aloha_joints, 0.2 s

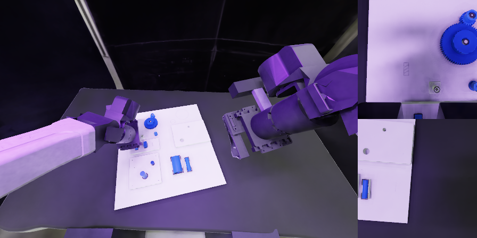R joints 11 81 82 -74 -1 -5, 248 -200 185, 28 8 -96, 29 -96 1, 74. L joints -19 95 59 -31 -12 -28, 321 154 32, 43 7 -90, 19 -98 1, 7. Camera 121 -17 510, 57 0 -82, 1 -100 0
[-0.340, 1.658, 1.026, -0.540, -0.211, -0.487, 0.10, 0.195, 1.420, 1.434, -1.289, -0.023, -0.090, 1.00]

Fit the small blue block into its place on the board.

[-0.349, 1.642, 1.014, -0.534, -0.237, -0.512, 0.31, 0.195, 1.420, 1.434, -1.289, -0.023, -0.090, 1.00]
